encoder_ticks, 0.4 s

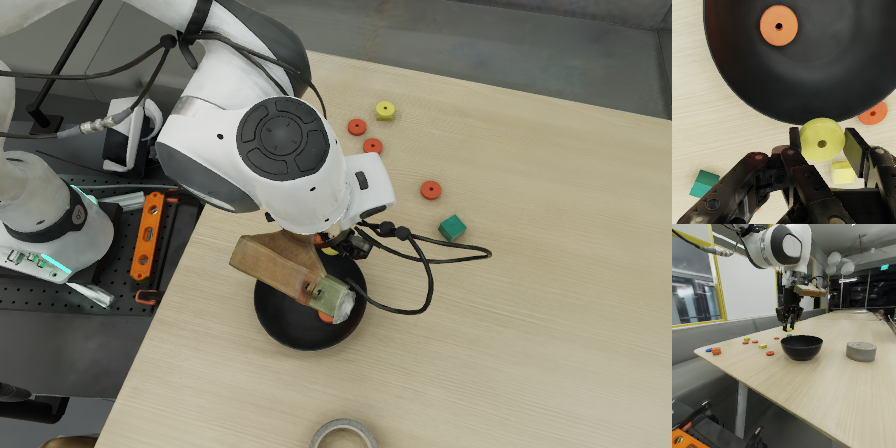R joints 10 -5 -20 -135 15 133 -88, 504 -54 112, 9 20 -98, -92 40 0, 36. Camera 536 -342 731, -4 46 -89, 100 9 0
2157,1997,1818,517,2219,3557,1051,36

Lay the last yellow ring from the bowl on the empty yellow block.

2205,1978,1968,439,2132,3689,1638,0
